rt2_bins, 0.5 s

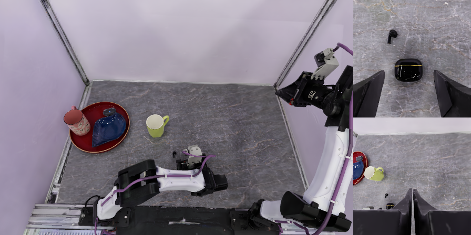R 336 -312 430, 83 38 -40, 24 -90 -35, 0. L 215 -31 63, 83 26 -50, 29 -96 -1, 73. Camera -101 24 939, 54 0 -84, 2 -100 1

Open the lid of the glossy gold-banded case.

0 128 128 128 128 128 128 255 133 130 117 128 128 128 29
